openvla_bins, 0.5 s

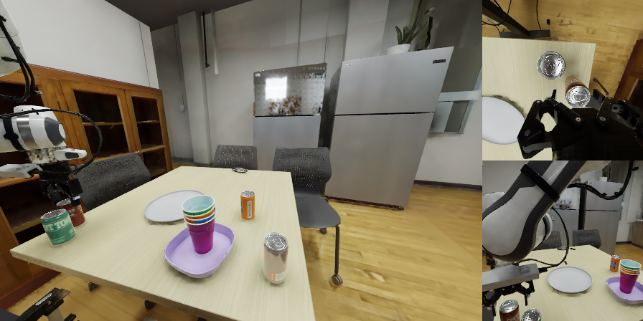R -647 166 570, 4 97 24, -98 0 18, 87. Camera 388, -3 -96 -27

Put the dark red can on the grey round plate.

129 130 128 128 128 127 255
